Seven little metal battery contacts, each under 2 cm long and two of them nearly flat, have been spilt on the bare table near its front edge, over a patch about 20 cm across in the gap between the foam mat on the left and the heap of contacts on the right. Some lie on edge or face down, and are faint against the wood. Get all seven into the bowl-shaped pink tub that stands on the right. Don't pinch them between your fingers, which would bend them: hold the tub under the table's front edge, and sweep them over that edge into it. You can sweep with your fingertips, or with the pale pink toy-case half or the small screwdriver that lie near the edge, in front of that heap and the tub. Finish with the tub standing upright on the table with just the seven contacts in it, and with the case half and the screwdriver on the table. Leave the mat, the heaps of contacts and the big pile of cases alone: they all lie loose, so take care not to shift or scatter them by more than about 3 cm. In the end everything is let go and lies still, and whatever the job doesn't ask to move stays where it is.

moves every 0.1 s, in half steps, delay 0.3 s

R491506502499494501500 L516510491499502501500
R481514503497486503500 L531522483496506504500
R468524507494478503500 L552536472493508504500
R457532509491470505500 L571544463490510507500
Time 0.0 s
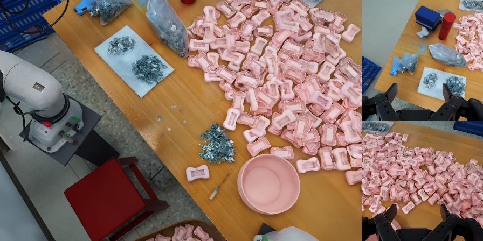C572 R638683284525589539585499447090e542639169 L416681428526588540584500445090e346640295

R450534510493466507500 L580548460488510505500
R448534511493464507494 L583548460488510505500
R448532511493464507494 L584548462488510505500
R447534510491464508494 L584550462488510505500
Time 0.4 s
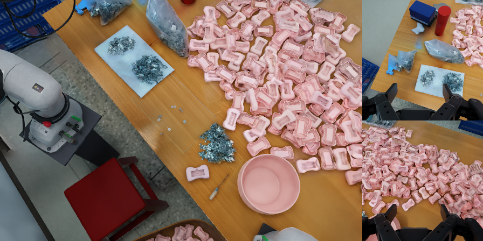C572 R635686285522590538589498455090e543639168 L422686424525590536581501441090e345638296

R459524508493472507500 L565536474493506504500
R459526508494472505500 L565538471493506504500
R457526509494470505500 L567538467491506505500
R451532509491468505500 L577544460490508504500
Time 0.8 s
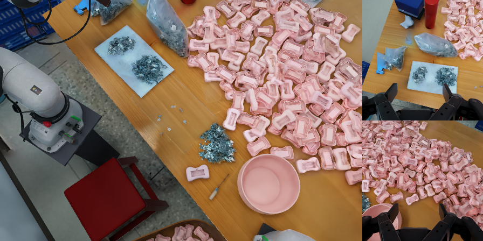C572 R628691286514592537595498470084e548639165 L433694418523593529576501435090e345634301

R459526508494474505500 L564534469491504502500
R459526508493472504495 L567536467491506502495
R456528508491470505495 L569538463491506505495
R452530506491466505495 L576540456491508505495
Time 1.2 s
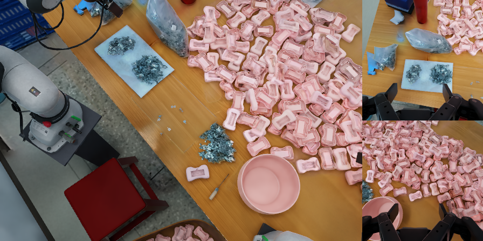C572 R623695287508594534598498483084e551638164 L441700412521595525573502431090e347630307

R460524506493474504500 L564530467493504504500
R459526508493472504500 L567530464493506504500
R457528506493470504500 L570532461491506505500
R452532506490466504500 L579536453491508505500
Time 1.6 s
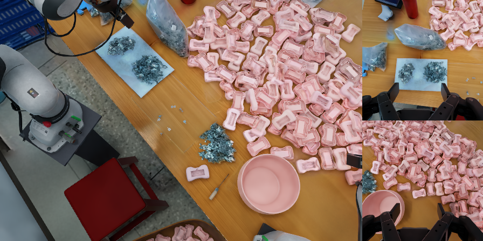C572 R618699288504595531600498496079e555637163 L449707407519596520569502428085e349625312

R460524504493474504500 L566528462493506504500
R459526505491474502495 L569530460491506505500
R459526505491470502495 L570532456490506504500
R453530505490466501495 L576536447490508504500
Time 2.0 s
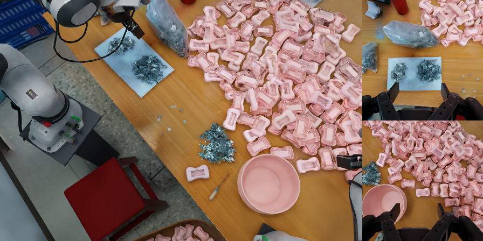C572 R613703290500596528600498509079e559636163 L457712401516597517565502424085e354621317

R460524504491474502500 L563528457493504504500
R460526504490474501500 L563532454493506504500
R460528504490470501500 L566534448491506505500
R456532505489466499500 L573538440491508505500
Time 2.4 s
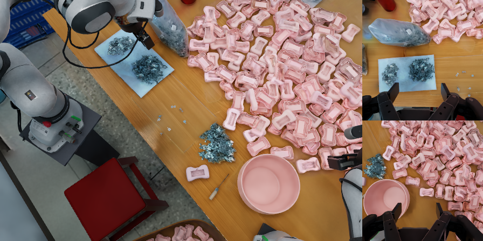C572 R608706291496597524597498522073e563634164 L464718394514598513561502420085e359617323

R463526504492474500500 L561528451493504504500
R463526504492474497495 L562530447493506504500
R461526505492472497495 L561532442493506504500
R457530506492468494495 L566536433493508504500
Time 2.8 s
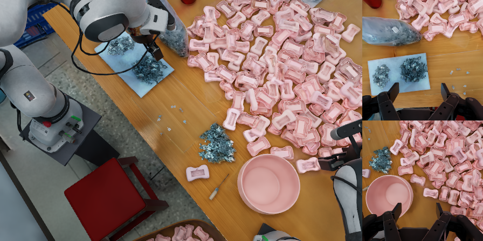C572 R603710291494598520594499533073e567632165 L470723388511599510557502418085e364615327

R466526507493474495500 L555528445494504503500
R464528508492472494500 L556530439494506503494
R466532510493470493500 L556532436493506504494
R461536511493466493500 L559536428493508504495
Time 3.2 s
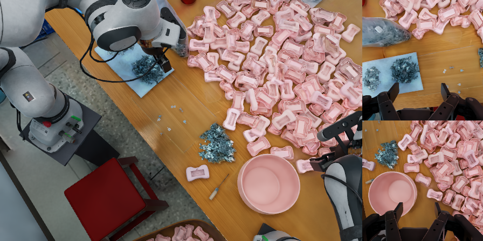C572 R597714292492599514588501547068e571630168 L478729379508599507551502414085e372613332

R468530510495474494500 L550528442494506503500
R468534510495472491494 L549528437494506503500
R466540510495470491494 L546530434497506503500
R463548509493466490494 L548532425497508503500
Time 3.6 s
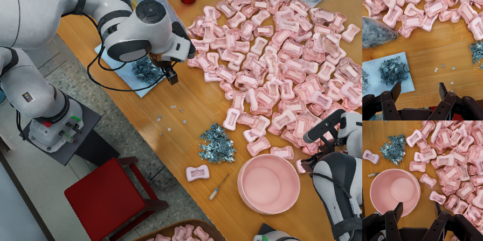C572 R592718293492599509581501558068e575627171 L484734369506600505547501412079e378612336

R471540507495474491500 L540524440500506503500
R471548507495474491495 L540524437500506503500
R470556508495472491495 L539526435500508503500
R464568508496468490495 L541528423500508503500
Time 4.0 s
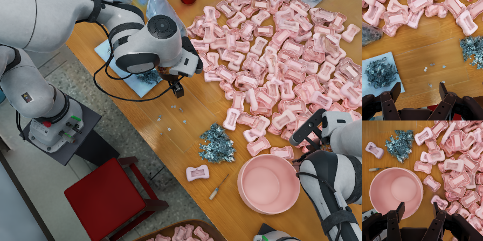C572 R587723294494600505573501568062e578624175 L489738359504600502542500409079e384612339

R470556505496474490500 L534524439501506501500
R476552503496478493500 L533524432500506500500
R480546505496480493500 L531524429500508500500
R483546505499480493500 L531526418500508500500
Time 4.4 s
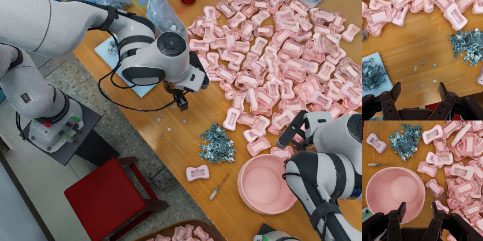C572 R582731295496600502564501577057e580620181 L492742349503600501537500407079e390612341

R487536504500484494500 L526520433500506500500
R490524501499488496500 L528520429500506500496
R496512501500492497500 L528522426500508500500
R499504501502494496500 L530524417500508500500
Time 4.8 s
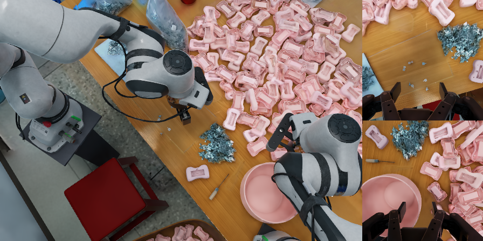C572 R579738295498600500558501582057e580617187 L495746338502600500533500406079e395613343

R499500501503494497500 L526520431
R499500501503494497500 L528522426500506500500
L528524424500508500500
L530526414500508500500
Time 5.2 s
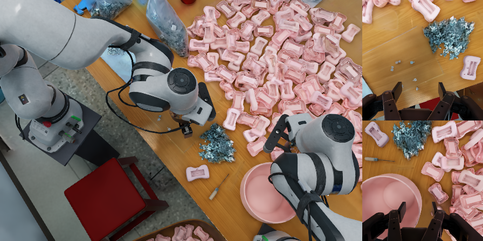C572 R578740295499600499556501583057e581616190 L496749328501600500528500404075e400614345

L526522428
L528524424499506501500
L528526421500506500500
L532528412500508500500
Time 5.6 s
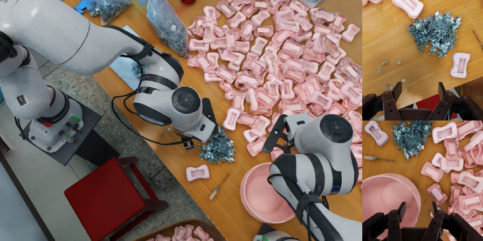C572 R578740296500600500554500584057e581616190 L498753317501600501523501403075e407616346

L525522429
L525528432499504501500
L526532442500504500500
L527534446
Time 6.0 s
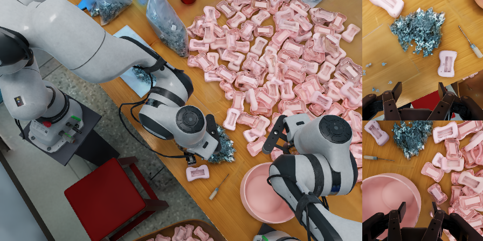C572 R578740295500600500554500584057e581616190 L500756305500600500518500402075e414619347

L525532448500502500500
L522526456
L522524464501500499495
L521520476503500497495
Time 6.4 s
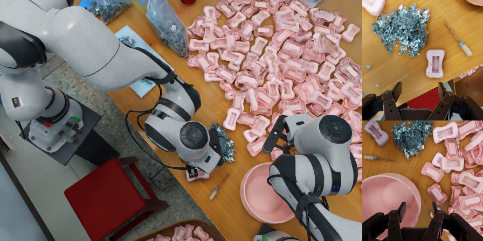C572 R578740295500600500554500584057e581616190 L502760297500600500515500401075e421623347

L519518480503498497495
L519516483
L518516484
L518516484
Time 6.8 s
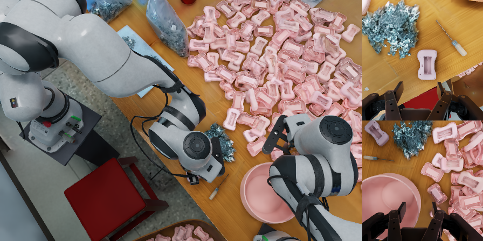C572 R578740295500600501554500584057e581617189 L503764291499600499513499401070e426626346

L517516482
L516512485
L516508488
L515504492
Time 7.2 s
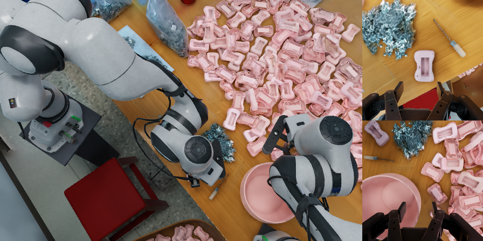C572 R578740295500600501554500584057e581617189 L503766290499600500514500401070e428628345

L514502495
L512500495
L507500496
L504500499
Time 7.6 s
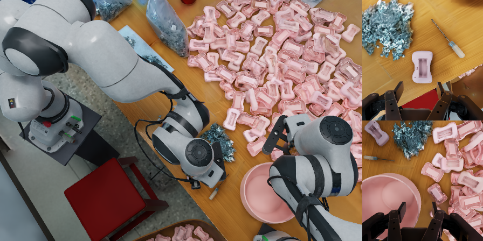C572 R578740295500600501554500584057e581617189 L504767289499600500514500401070e429629345

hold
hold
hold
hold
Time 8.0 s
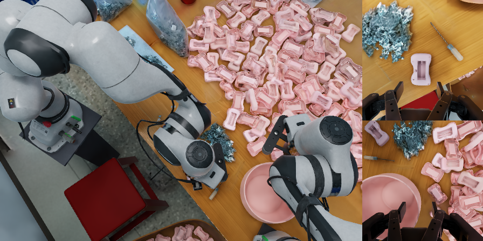C572 R578740295500600501554500584057e581617189 L506767288500600500515500401070e430629345

hold
R499504499499494499500 L506512500
R499508499499486499500 L513522502
R497516494499472499500 L521534503
R493524493499460501500 L525542501
R490538492499454501500 L523544498499498501500
R489546494500450503500 L519544497
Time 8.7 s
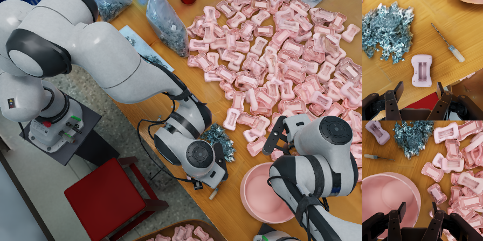C572 R578740295500600500551499586057e581617189 L506769289501600501515501401070e431630345

R489558497501460501500 L513538496
R492562500500470500500 L509528495
R493560501499480501500 L506520495
R496546504497488500500 L504510496
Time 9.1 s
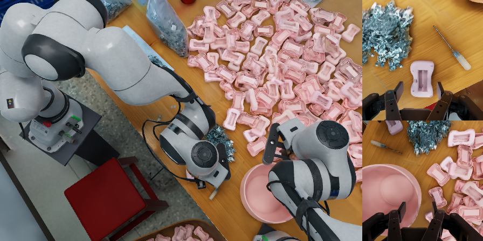C572 R578744293500600500530500595057e582616190 L509775289500600500515500401070e436634345

R495540507497492500500 L503502497
R497534508
R497532508
R497532508
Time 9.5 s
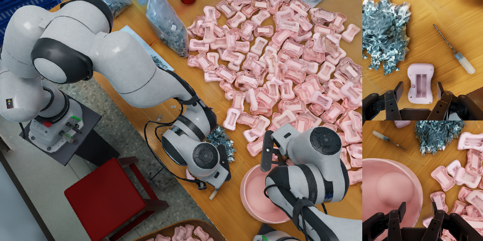C572 R577750292500600501521499598057e583615194 L510779289500600500515500401070e438637344

R495532507
R497534506
R497530506
R498524504
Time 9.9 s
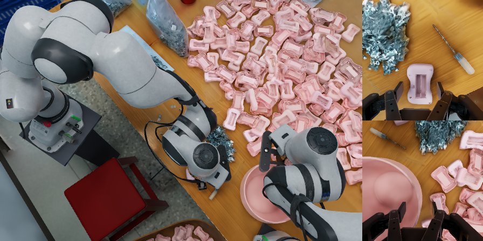C572 R577753292501600500519500598057e582613199 L510779289500600500515500401070e438637344

R498518504
R497514506
R497512506
R497512506
